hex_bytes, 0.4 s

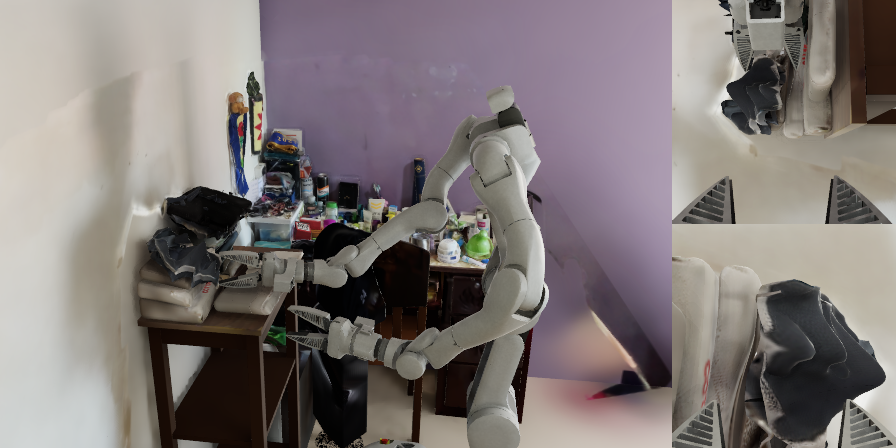R -334 763 1705, -99 -9 -11, 10 -99 -9, 86. L -113 813 1473, -92 -9 39, -8 100 4, 69. Base. Camera 887, 0 34 94, 100 0 0

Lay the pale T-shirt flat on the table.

80080080080080080046C8008008008008008006A570C7FD7B9
